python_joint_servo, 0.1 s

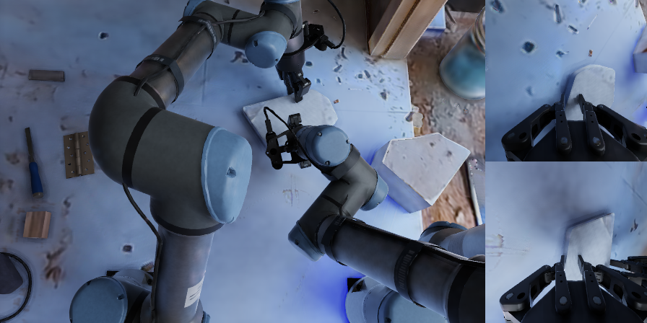R joints -39 -95 -144 -13 78 -59, 416 -98 40, 37 11 -92, 89 26 38, 31. L joints -108 -129 -79 -75 74 39, 550 -105 40, -30 -20 -93, -78 -52 36, 33. Camera 74 16 973, 29 2 -96, 3 -100 -1
right.servo_j([-0.688, -1.659, -2.505, -0.219, 1.357, -1.024])
right.gripper.move(0.031)
left.servo_j([-1.892, -2.251, -1.384, -1.304, 1.283, 0.674])
left.gripper.move(0.033)

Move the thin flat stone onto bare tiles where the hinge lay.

right.servo_j([-0.678, -1.664, -2.493, -0.211, 1.354, -1.038])
right.gripper.move(0.030)
left.servo_j([-1.879, -2.228, -1.420, -1.291, 1.279, 0.663])
